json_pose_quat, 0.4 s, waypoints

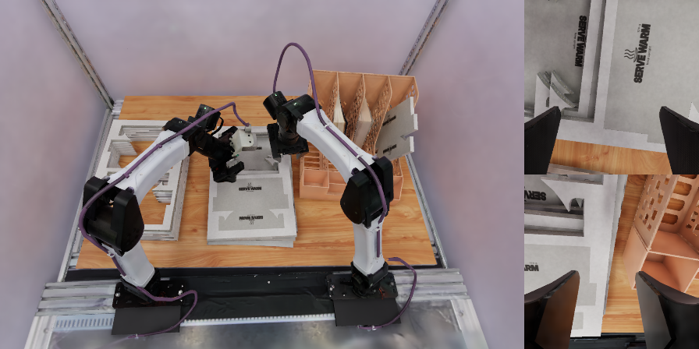R 365 -105 159, 31 -3 -95, 12 -99 7, 52. L 336 66 155, 11 -61 -78, -99 -14 -4, 84. Camera -139 5 936, 49 -3 -87, -4 -100 2
{"right": {"position": [0.365, -0.105, 0.159], "rotation": [0.023, 0.985, 0.064, 0.158], "gripper": 0.052}, "left": {"position": [0.336, 0.066, 0.155], "rotation": [0.202, 0.707, -0.626, 0.260], "gripper": 0.084}}

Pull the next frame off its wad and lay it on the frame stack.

{"right": {"position": [0.376, -0.097, 0.150], "rotation": [-0.003, 0.987, 0.010, 0.163]}, "left": {"position": [0.324, 0.047, 0.147], "rotation": [0.238, 0.675, -0.657, 0.237]}}
